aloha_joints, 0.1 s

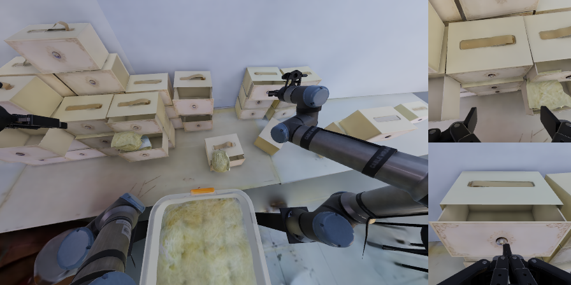R joints -63 -98 -113 -7 70 14, 687 -384 321, 81 3 -58, 4 -100 0, 0. L joints -44 -52 -110 -87 71 43, 366 541 435, 47 2 -88, 1 -100 -2, 88. Camera 89 17 785, 49 -6 -87, -5 -100 4
[-0.760, -0.915, -1.914, -1.513, 1.241, 0.744, 1.00, -1.107, -1.707, -1.972, -0.128, 1.229, 0.246, 0.00]

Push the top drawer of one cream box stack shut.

[-0.760, -0.915, -1.914, -1.513, 1.241, 0.744, 1.00, -1.096, -1.711, -1.965, -0.122, 1.217, 0.259, 0.00]
